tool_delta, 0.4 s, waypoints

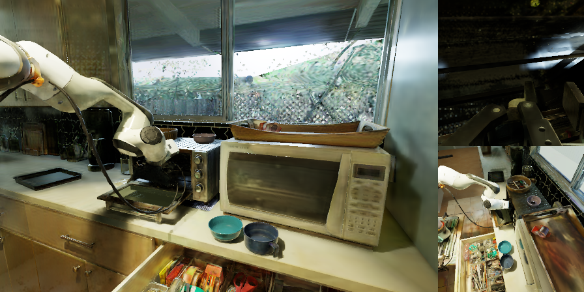R -275 293 957, -16 60 79, -96 -27 1, 28. Camera 433, 0 18 98, 100 0 0

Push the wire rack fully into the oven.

R498490513502502502500
